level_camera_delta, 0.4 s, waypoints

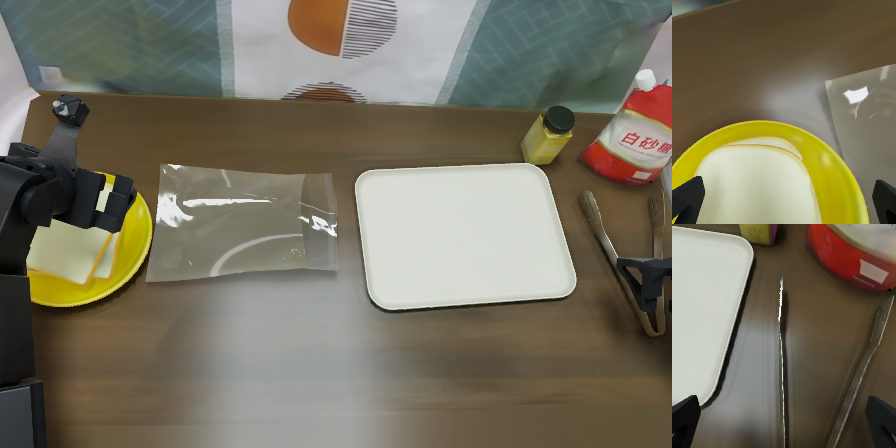R 481 663 280, -19 72 67, 96 0 27, 99. L -258 657 354, 16 83 53, 95 1 -30, 99. Camera 760, 7 90 43, 100 -8 0

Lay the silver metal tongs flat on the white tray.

R500500500500500500501 L502497501501500500501
